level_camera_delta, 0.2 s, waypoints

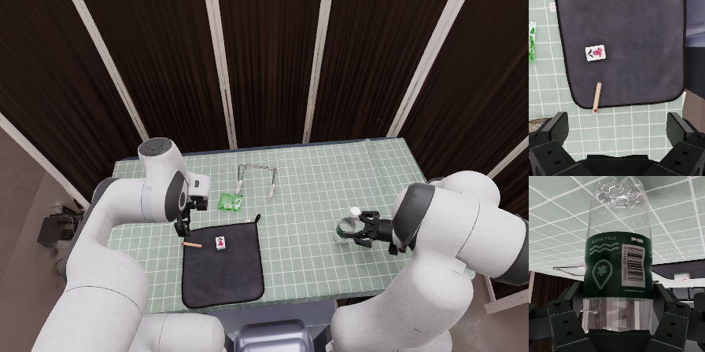R 293 989 466, -80 48 37, -42 0 -91, 59. L -235 800 398, 1 100 -3, 3 -3 -100, 85. Camera 1101, -1 82 57, 100 2 0

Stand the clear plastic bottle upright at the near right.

R500509499498500497525
